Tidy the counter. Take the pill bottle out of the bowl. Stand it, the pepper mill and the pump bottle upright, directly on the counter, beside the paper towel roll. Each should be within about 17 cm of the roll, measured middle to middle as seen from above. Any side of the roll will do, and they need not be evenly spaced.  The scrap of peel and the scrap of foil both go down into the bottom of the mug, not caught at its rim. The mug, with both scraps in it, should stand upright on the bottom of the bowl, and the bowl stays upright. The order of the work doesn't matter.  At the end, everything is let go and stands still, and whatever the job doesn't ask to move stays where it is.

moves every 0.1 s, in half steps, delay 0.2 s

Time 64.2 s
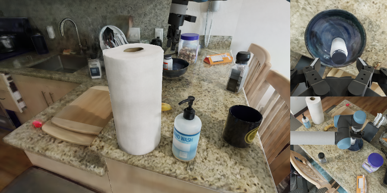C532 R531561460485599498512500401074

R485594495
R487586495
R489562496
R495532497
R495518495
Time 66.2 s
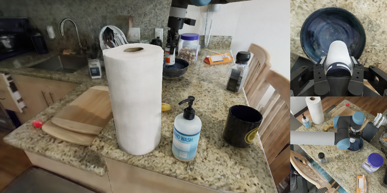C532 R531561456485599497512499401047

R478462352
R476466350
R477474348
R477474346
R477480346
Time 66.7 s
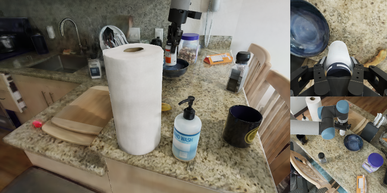C532 R526553424485599498512499401047

R475482346
R475496348
R477506348
R478534354
R478554361
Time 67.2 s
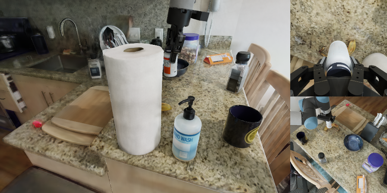C532 R521552388485599498512500401047

R484590392
R488610420
R494608460
R498592481
R500562498
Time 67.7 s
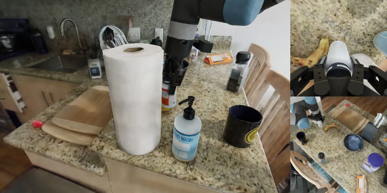C532 R517572365484599498512500401047

R500542500
R500520500500500500516
R500510500500500500516
R500504500500500500516
R500502500500500500511
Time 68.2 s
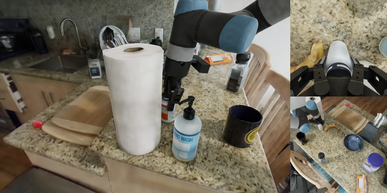C532 R517581364484599498512500401052

hold
hold
hold
R504482501
R506462501
R511426504500502500500
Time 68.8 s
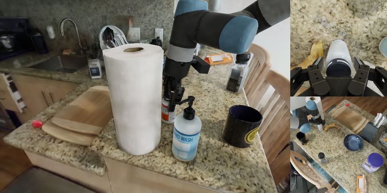C532 R518581364484599498512500401063

R512402509500504498500
R504410540501514496500
R494432568501522496500
R477476612502538492500
R468502634500548490500
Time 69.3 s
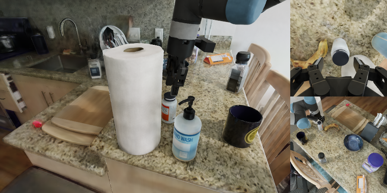C532 R519565370487599499505499400063

R460532649499558485465
R463540648497560487465
R466554634497554487467
R468562622496546489483
R479558579497530493500
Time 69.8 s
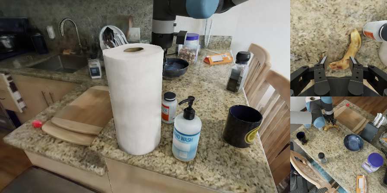C532 R511571401497600501463500407030

R490550547499518496500
R499526514498506500500
R500510510
R501498504
R501498504
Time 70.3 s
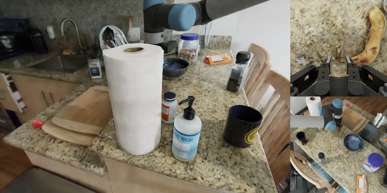C532 R508580412500600499450499413028

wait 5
R500520500
R502538498
R502564498
R502574498
R502564498
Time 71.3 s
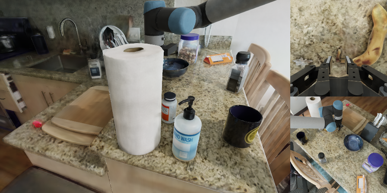C532 R508586412500600500450499413028

R503544496
R503522496
R500512498
R500504498500500498472
R500502498500500498472
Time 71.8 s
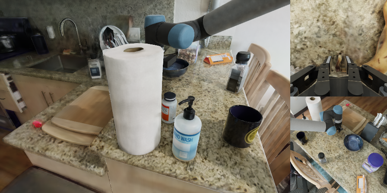C532 R508595412500600500450499413028

R500502498500500500474
R500500498500500500489
R500500498500500500489
R500500498500500500489
hold
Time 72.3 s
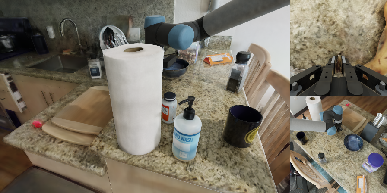C532 R508595412500600500450500413012

hold
R500482498
R500466498
R509438488
R517422479
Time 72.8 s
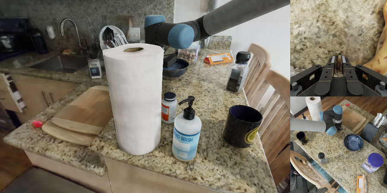C532 R508593412500600499450499413012

R544418446502498500490
R566428420502496500490
R585440397502494500490
R585446395
R588452392500494500490
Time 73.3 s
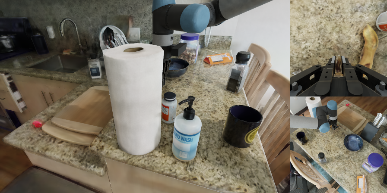C532 R519578398500600499452500412012

R588452394500494500490
R590454392502492500490
R590456392502494500490
R590456392502494500490
R590456392502494502490
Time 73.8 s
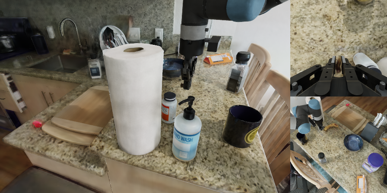C532 R540569373501600499456500410012

R591458390502494502490
R591460390
R585474399500496500490
R579488408
R552510439
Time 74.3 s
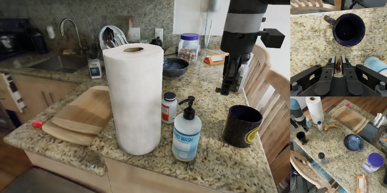C532 R561560348500600500459500409012

R530524463
R511520488
R506508493
hold
hold
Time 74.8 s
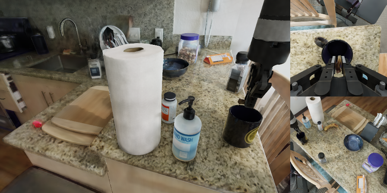C532 R568564339500600499460499408011

hold
R502516500
R502536500
R504568501
R504584501
R502576500
R500554500
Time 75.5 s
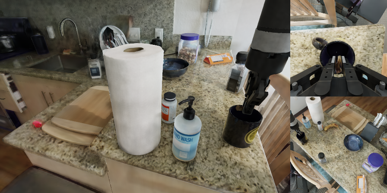C532 R568574339500600500460500408011

R500526500500498500514
R502512500500498500506
R502502500500498500506
hold
hold
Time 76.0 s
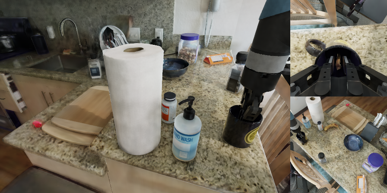C532 R568580340500600500461500408017

hold
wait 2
R500482500
R500464500
R500426502
R501402506
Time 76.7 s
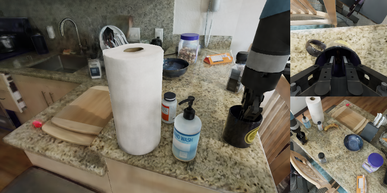C532 R569578339500600500461500408017

R514396540
R528406571
R544428609
R551442625
R557460639500500500540
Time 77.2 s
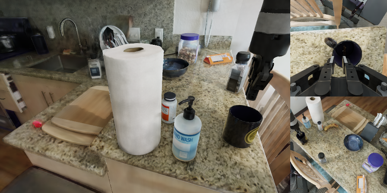C532 R573558350500600499461499408017

R556466641500500500540
R558472641500500500540
R558472641502500500540
R559474639500500500533
R559474639500500500521
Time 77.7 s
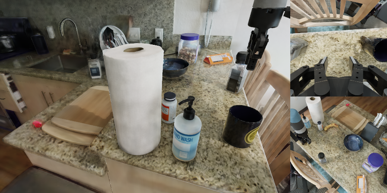C532 R587551382500600500461500408057

R556476632500500500508
R552476623
R538482592
R527486565
R512494529
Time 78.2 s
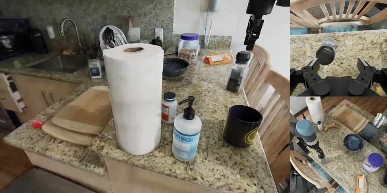C532 R599545411500600500461500408078

R505496513
hold
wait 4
R498516500
R498534500
R496566499
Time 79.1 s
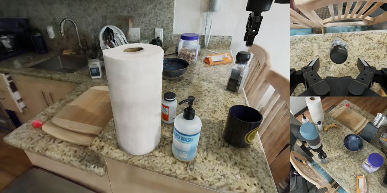C532 R601545414500600500461500408078

R496586497
R496578497
R499556496
R498526498
R499514496
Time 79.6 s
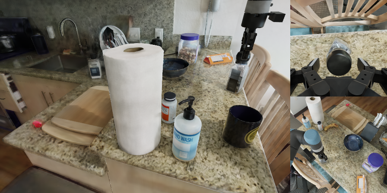C532 R600560415500600500461500408078

R498504498500500500460
R498502498500500500460
R498502498500500500460
R499502496498500500460
R498502498500500500460
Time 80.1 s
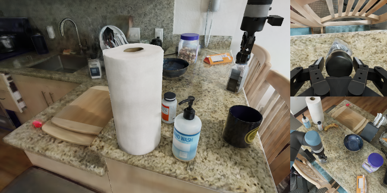C532 R600561414500600500461500408049

R500502498500500500460
R500502498500500500460
hold
hold
R497484495
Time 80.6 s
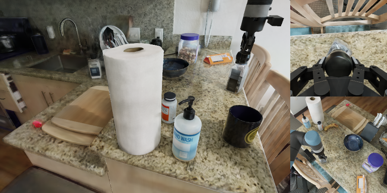C532 R600561414500600500461500408049

R496466491
R474452458500492500490
R456448427500486500490
R433460392500476500490
R424472378500472500490
R411486369502468500490
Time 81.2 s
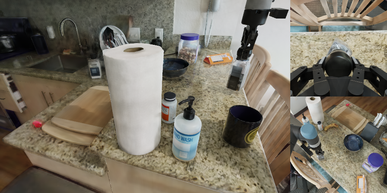C532 R593553403500600499468499405049

R406488372502466500490
R399490379502464500490
R394488384500462500490
R383490394500462500490
R377490403500462500490
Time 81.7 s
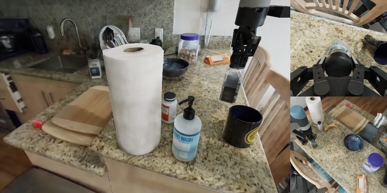C532 R571551374500600500495500400049

R369492413502464500490
R366492419502466500490
R374506429500474500490
R383518436500478500490
R424542462500486500490
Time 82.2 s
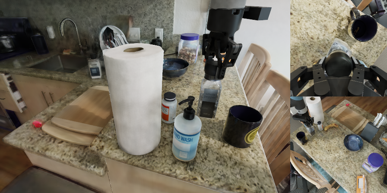C532 R542550354500600500523500403049

R457554479502492500490
R489548496
R495534497
R498516500500500500517
R500508500500500500517
